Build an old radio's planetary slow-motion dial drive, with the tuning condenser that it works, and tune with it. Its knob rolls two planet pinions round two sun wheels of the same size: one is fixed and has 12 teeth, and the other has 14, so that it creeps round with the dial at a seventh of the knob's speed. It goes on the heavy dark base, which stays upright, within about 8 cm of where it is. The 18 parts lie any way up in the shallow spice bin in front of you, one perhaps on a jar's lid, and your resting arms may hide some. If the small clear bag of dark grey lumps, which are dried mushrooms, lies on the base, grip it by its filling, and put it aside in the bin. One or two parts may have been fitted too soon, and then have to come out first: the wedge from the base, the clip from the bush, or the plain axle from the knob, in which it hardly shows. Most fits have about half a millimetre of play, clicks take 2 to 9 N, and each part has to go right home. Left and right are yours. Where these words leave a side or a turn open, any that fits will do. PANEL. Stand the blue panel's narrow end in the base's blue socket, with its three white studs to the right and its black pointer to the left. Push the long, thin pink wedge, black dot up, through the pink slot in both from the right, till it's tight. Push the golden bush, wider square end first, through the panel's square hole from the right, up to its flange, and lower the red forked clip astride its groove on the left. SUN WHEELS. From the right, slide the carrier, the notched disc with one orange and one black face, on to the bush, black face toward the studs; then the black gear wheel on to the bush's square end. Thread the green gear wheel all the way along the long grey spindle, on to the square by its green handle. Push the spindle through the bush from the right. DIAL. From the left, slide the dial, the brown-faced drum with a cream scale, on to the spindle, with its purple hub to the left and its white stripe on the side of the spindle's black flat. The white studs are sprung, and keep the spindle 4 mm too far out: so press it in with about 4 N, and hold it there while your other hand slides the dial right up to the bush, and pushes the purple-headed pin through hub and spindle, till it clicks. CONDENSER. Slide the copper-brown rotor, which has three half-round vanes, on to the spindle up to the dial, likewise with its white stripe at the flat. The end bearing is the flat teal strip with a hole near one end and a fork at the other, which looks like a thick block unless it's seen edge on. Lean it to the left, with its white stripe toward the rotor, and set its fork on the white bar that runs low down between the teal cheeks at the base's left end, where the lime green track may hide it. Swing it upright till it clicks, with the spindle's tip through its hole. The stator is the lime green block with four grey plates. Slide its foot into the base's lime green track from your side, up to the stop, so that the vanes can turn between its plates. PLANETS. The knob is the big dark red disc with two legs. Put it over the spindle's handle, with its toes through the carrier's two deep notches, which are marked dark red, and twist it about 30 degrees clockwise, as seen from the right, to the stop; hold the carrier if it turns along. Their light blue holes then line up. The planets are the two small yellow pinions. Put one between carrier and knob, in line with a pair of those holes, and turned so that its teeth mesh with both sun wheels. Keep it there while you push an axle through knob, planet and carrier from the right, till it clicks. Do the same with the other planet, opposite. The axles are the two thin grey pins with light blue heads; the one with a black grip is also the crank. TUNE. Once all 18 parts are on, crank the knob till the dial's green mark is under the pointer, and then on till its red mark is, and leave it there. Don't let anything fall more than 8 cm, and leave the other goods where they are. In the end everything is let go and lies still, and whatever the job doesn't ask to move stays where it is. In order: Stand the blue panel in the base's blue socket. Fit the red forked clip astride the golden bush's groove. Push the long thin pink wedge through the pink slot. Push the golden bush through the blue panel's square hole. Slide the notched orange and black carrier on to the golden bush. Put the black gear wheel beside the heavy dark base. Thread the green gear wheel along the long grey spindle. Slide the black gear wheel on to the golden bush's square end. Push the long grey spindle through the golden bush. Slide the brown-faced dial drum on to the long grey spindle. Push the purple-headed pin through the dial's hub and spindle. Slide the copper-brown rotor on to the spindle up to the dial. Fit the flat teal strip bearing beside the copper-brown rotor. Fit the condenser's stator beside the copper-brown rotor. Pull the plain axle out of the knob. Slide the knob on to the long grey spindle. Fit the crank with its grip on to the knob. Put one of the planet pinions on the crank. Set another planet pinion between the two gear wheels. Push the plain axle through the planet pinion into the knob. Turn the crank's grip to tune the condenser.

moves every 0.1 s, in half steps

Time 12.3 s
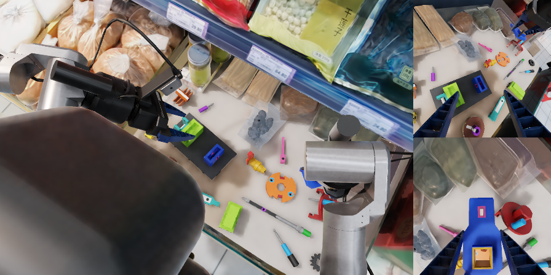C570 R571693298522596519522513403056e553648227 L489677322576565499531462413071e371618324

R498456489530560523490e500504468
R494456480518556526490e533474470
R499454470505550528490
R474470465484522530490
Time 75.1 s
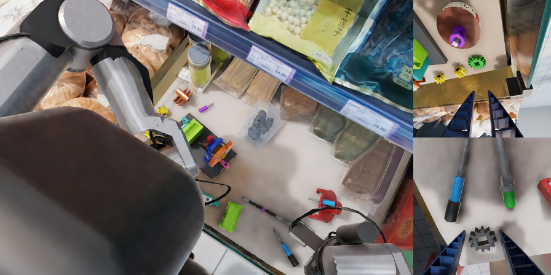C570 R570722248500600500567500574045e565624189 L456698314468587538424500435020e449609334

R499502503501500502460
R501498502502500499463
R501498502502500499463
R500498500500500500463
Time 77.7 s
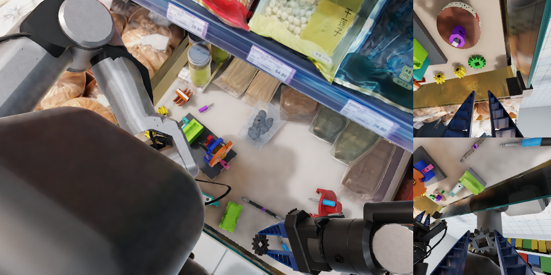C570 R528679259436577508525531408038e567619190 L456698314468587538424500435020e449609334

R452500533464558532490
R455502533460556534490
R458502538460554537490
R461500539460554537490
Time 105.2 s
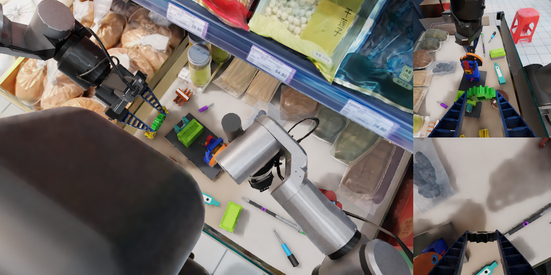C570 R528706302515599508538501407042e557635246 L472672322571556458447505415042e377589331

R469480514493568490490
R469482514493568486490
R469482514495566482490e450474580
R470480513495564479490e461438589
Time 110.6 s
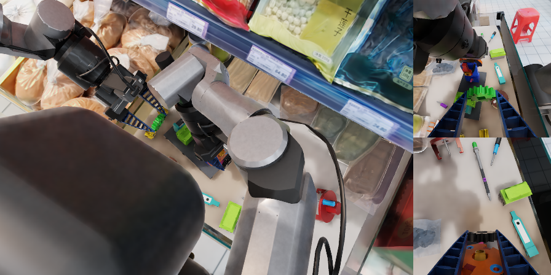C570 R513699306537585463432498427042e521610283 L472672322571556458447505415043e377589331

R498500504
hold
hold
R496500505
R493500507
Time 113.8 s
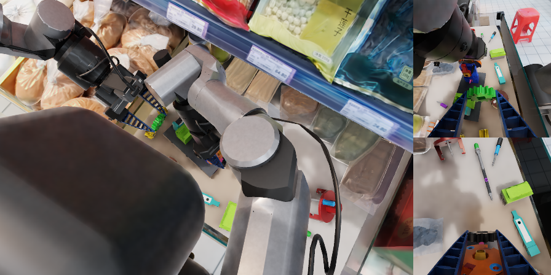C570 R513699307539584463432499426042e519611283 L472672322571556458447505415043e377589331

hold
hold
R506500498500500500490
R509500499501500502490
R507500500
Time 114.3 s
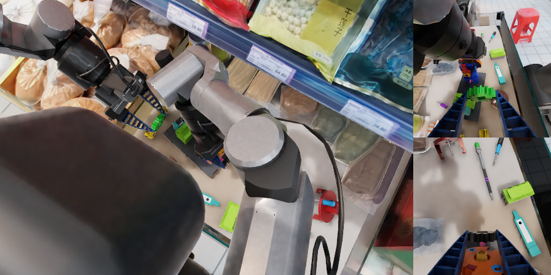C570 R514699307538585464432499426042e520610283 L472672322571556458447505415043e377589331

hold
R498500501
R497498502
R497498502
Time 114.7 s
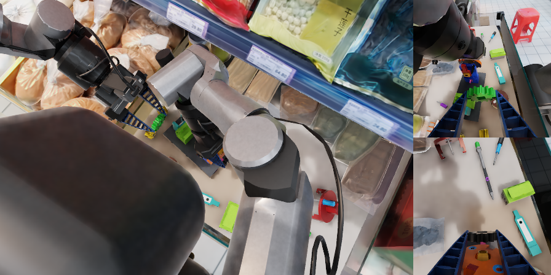C570 R514699308538585464432499426042e519610283 L472672322571556458447505415043e377589331

R498498501
R496500501
Re495490503
Re497490502
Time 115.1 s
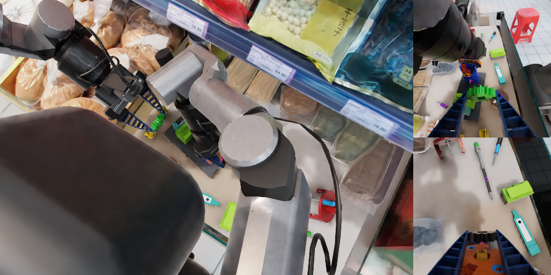C570 R514699308538585463432499427042e518610284 L472672322571556458447505415043e377589331

hold
hold
hold
R496500505
R493500507
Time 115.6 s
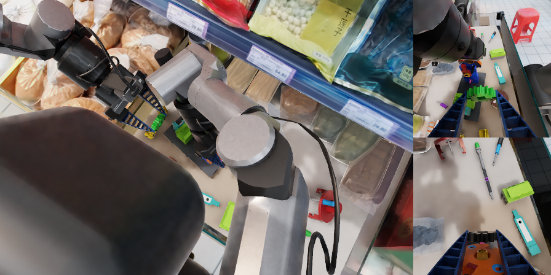C570 R514699308539585463432499426043e518610284 L472672322571556458447505415043e377589331

R491500508
R488500508
R490502507
R490502507
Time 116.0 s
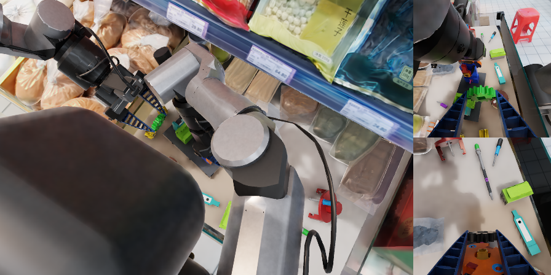C570 R513698308539584462432499426043e516610284 L472672322571556458447505415043e377589331

R491502508
R493502507
R493502507
R493502507
R493502507
R493502507
R493502507
R493502507
R493502507
R493502507
R493502507
R490502510505500504490
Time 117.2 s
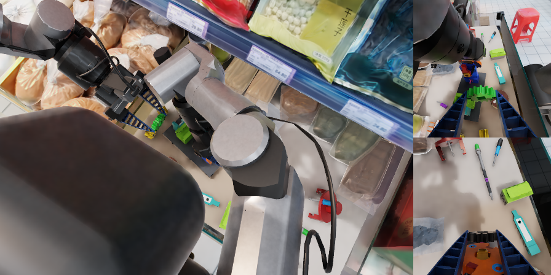C570 R513698308539584463432499426043e516610284 L472672322571556458447505415043e377589331

R486502512506500505490
R484502516506500505490
R481502518506500505490
R480502521506500505490
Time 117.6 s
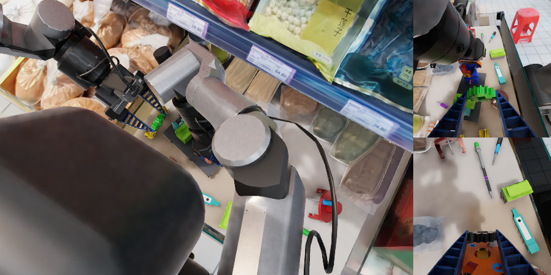C570 R513698309538585463432499426043e516610284 L472672322571556458447505415043e377589331

R479502519505498504490
R479502519505498504490
R479504519505500504490
R479504519505500504490
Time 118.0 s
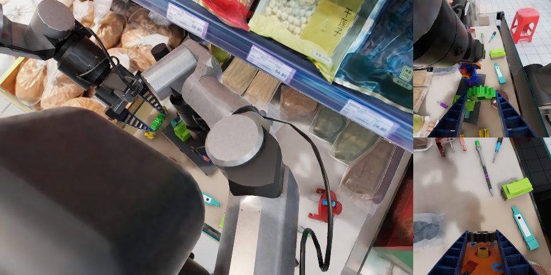C570 R511698310539585464433499426043e514611284 L472672322571556458447505415043e377589331

R480504516505500504490
R482506512503500505490
R485506510
R485506510
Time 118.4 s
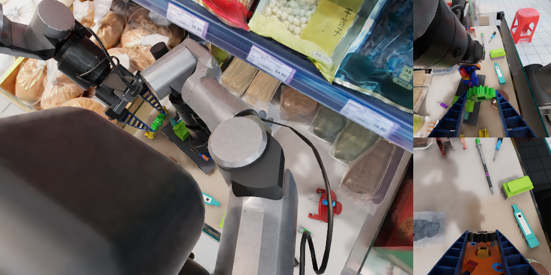C570 R511698311538585464433499426043e514612284 L472672322571556458447505415043e377589331

R485504510e495490503
R485504510e495488503
R486504512
R489502512
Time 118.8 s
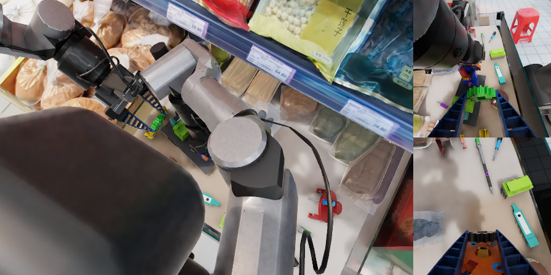C570 R511698311538585464433499426043e514612284 L472672322571556458447505415043e377589331

R488504511e497490502
R487504509e495490503
R491502511
R491502511
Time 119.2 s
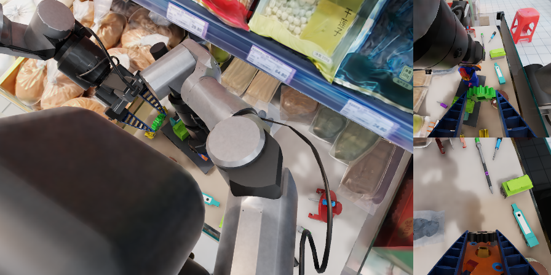C570 R510698311538585464433499426043e514612284 L472672322571556458447505415043e377589331

R490502510
R490502510
R490502510
R490504510e497490502
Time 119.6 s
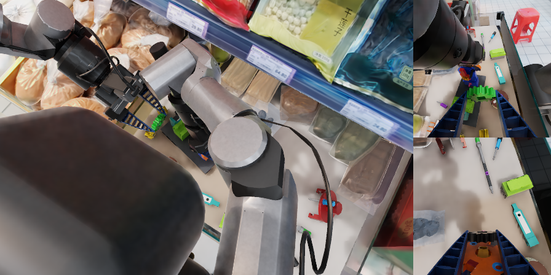C570 R510698311538585464433499426043e514612284 L472672322571556458447505415043e377589331

R490504510e497490502
R491502511
R491502511
R490502510
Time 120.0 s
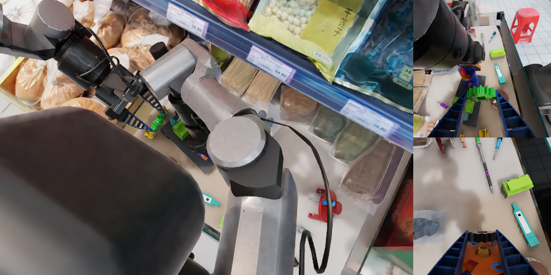C570 R510698311538585465433499426043e514612284 L472672322571556458447505415043e377589331

R488502508
R490502507
R490504507e497490502
R490504507e497488502
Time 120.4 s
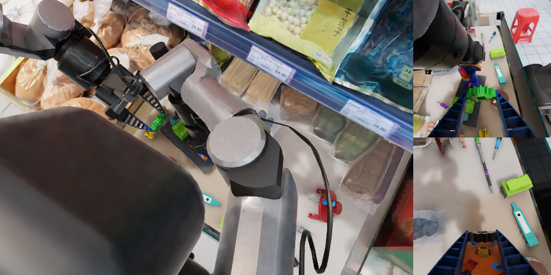C570 R510698311538586464433499426043e514612284 L472672322571556458447505415043e377589331

R492502510
R491502508
R491502508
R491502508
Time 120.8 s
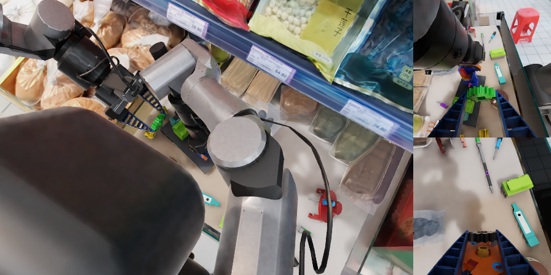C570 R510698311538585465433499426043e514612284 L472672322571556458447505415043e377589331

R491502508
R491502508
R491502508e497490502
R491502508e497490502
R491504504505504504490
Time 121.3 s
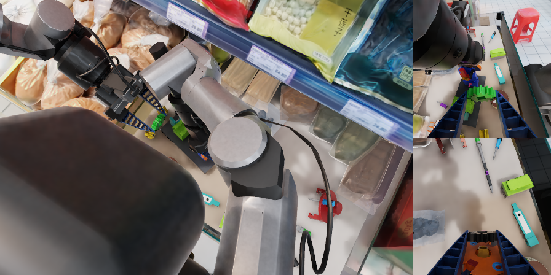C570 R510698311538586465432499426043e514612284 L472672322571556458447505415043e377589331

R491506501506506505490
R491504501505504504490
R491504504
R489504505
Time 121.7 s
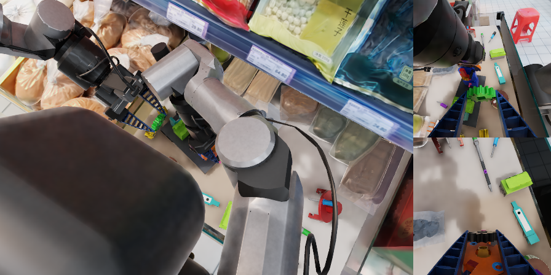C570 R510698311536587465430500428043e516612283 L472672322571556458447505415043e377589331

R487504506
R487504509e488488503
R487504509e488486503
R486502512
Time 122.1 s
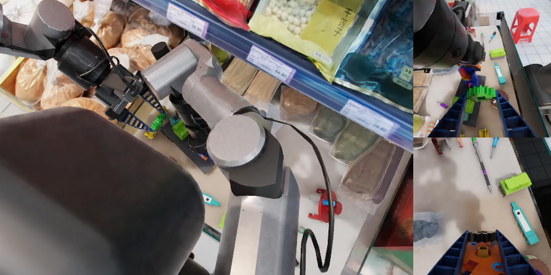C570 R510698311537586464430500428043e514611284 L472672322571556458447505415043e377589331

R486504512
R486504512503498505490
R486504512503500505490
R488504511505500504490
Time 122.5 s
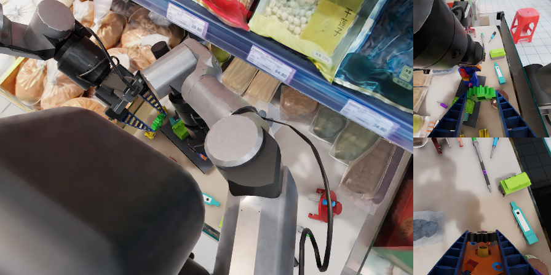C570 R510698311536586464431499428043e514611284 L472672322571556458447505415043e377589331

R488504511
R488504511
R488504511
R488504511
R488504511
R488504511
R488504511
R488504511
R488504511
R487504509504502502490
R485504510504504502490
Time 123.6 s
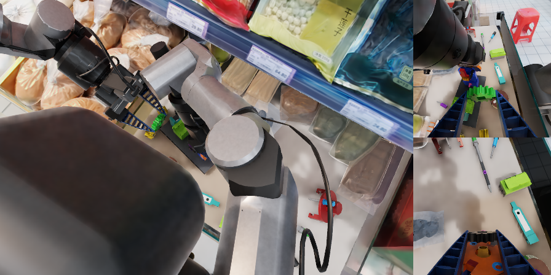C570 R510698311537586464430500428043e514611284 L472672322571556458447505415043e377589331

R485504510
R485504510
R485504510
R486504512
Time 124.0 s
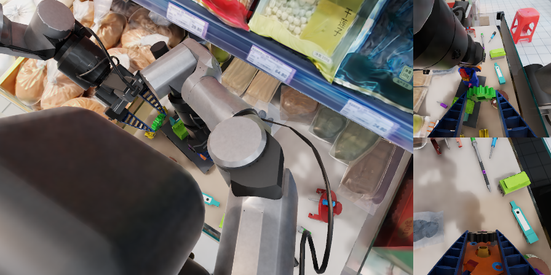C570 R509698311536586464430500429043e514612284 L472672322571556458447505415043e377589331

R488504511
R487504509
R488504511
R488504511
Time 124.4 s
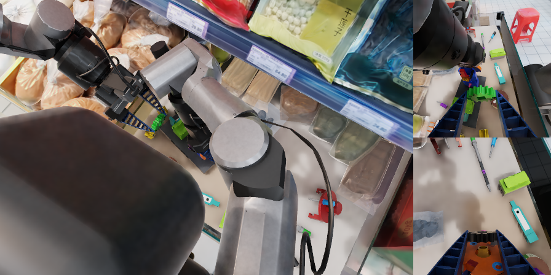C570 R509698311536586464429500429043e514613283 L472672322571556458447505415043e377589331

R488504511
R488504511
R488504511
R488504511
R488504511
R490504510
R491504508
R493504505
R495504503
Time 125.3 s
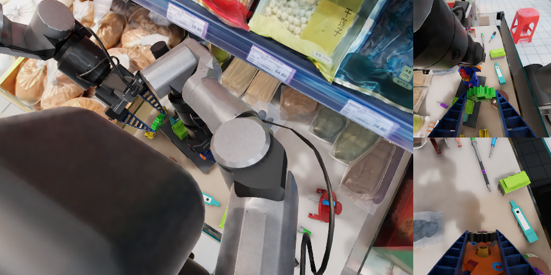C570 R509698311536586464429500429043e515613283 L472672322571556458447505415043e377589331

R498504501e514484503
R501504497e516482502
R510502490
R518502483
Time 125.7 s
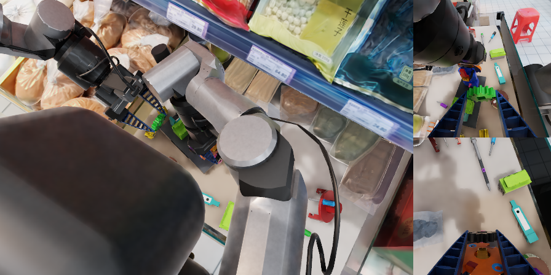C570 R509699310535587466429500429043e517611284 L472672322571556458447505415043e377589331

R529502471501492504490
R537502462500484507490
R528500474499460520490
R509500489500440529490
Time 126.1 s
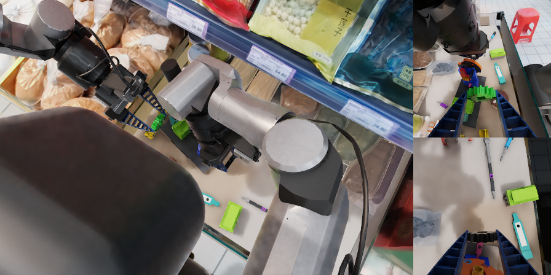C570 R514699306531592474448494415043e533606280 L472672322571556458447505415043e377589331

R501498497503436532490
R497500499501434533490
R499500498501436533490
R498500497501436533490
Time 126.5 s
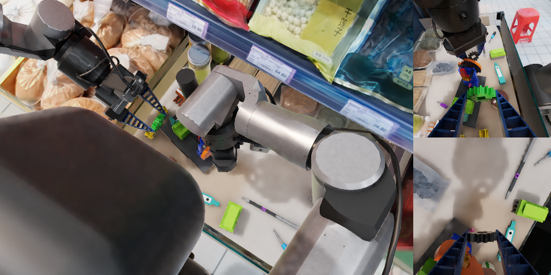C570 R513699307516598489499489401042e545604274 L472672322571556458447505415043e377589331

R501500497503436529490
R499502498505436528490
R498502497505434525490e542522462
R499502496506434523490e537526462
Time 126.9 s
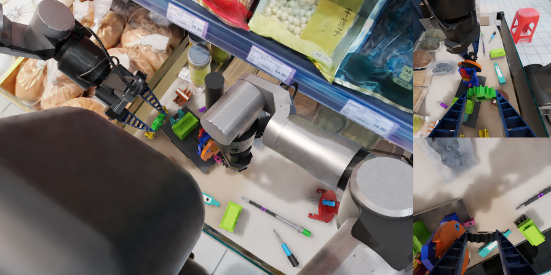C570 R513699308501600496545496411042e554605267 L472672322571556458447505415043e377589331

R497502495508434519490
R498502497513434515490
R498502497518432512490
R499502496520434508490
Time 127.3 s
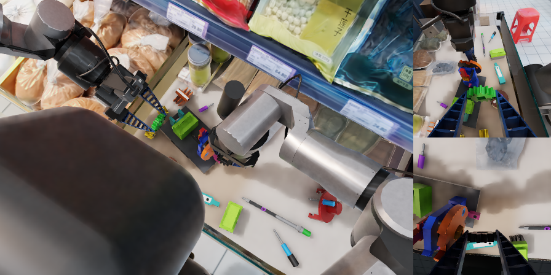C570 R511699308488599506587513452042e560606260 L472672322571556458447505415043e377589331

R501502494524434503490
R501502494527434501490e528516456
R502504492529436500490e529520451
R497504492532438500490
